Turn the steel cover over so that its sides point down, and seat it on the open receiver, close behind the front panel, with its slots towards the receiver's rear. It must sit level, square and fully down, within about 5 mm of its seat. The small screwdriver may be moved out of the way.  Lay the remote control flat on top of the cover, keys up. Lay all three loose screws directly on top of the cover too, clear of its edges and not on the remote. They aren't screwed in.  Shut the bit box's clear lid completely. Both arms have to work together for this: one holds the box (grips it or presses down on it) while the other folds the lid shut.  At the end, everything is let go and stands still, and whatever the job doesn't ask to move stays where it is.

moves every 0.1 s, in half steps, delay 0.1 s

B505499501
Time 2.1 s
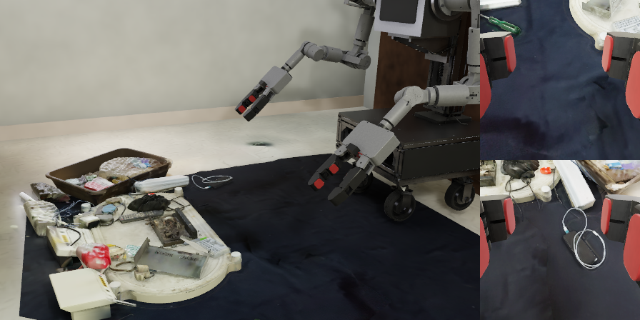C520 R502647823430569480470498595106e639587876 L569663620431567473466502594106e711589666 E500548

R507508498 B510498502
R507508498 B515496504
R505506498 B518495505
R503506497 B519494505
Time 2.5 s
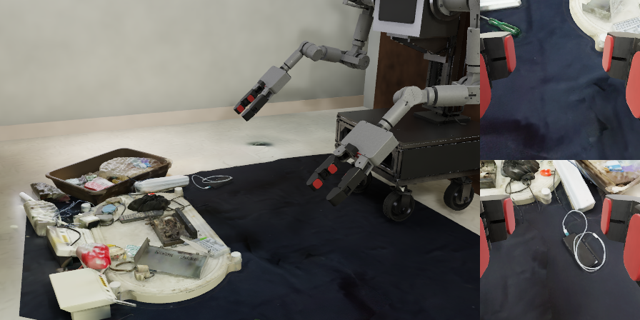C520 R500647822430569479470498595106e636587875 L567663619431567473466502594106e709589665 E500548

R505506498 B519494506
R503502499 B519494506
B519494506
B519494506
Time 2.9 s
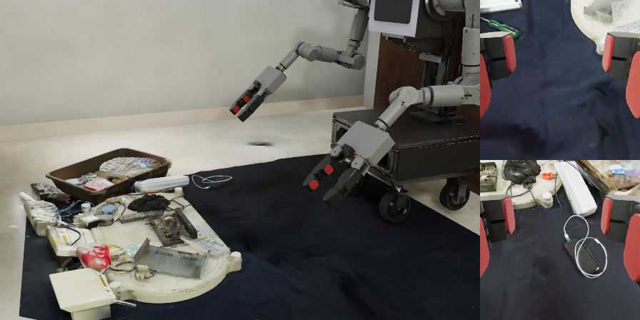C520 R494647820431569479469498595106e630587874 L563663617431567473465502594106e705589665 E500548

B519494506
B519494506
B519494506
B519494506
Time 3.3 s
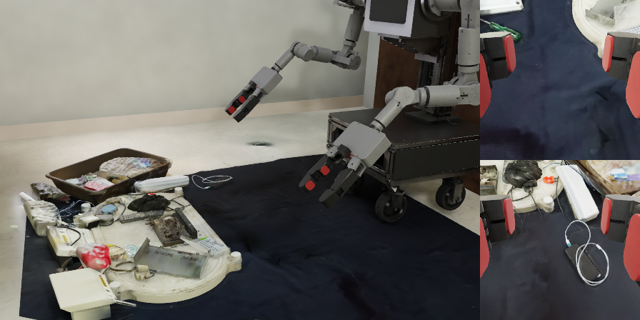C520 R489647817431569478468498595106e624587873 L560663616432567472464502593106e702589665 E500548

B519494506
B519494506
B519494506
B519494506
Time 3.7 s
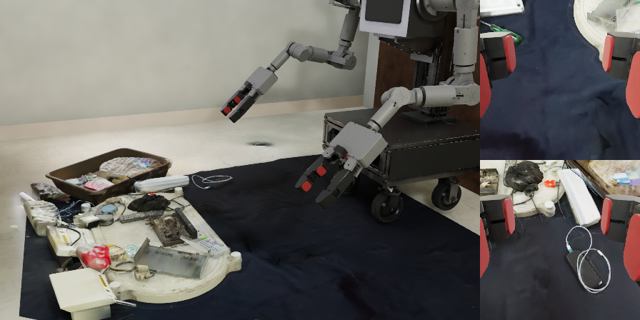C520 R483647815431569477467498594106e618587872 L557663614432567471463502593106e698589664 E500548

B519494506
B519494506
B519494506
B519494506
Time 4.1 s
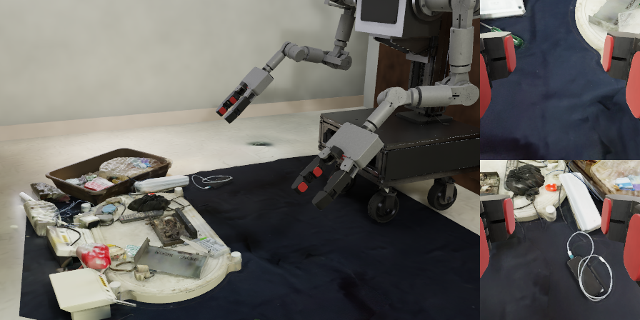C520 R478647812431569477466498594106e612587871 L554663612432567470462502592106e694589664 E500548

B519494506
B519494506
B519494507
B519494507
